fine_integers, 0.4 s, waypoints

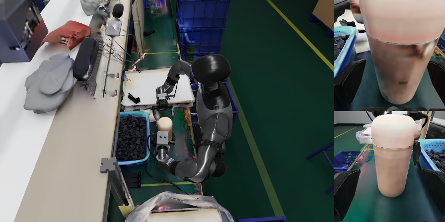R 202 -69 105, -8 99 -11, 100 8 -2, 80. L 209 13 78, -10 -97 -20, -99 11 -2, 81. Camera 227 626 939, -4 -66 -75, -100 6 0
20181,-6931,10486,-12324,-13173,-10855,8046,20864,1274,7782,12606,-14265,10457,8137

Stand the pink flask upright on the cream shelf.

20186,-7184,10777,-12352,-13182,-10963,8177,20396,634,7181,12589,-13644,10728,8180
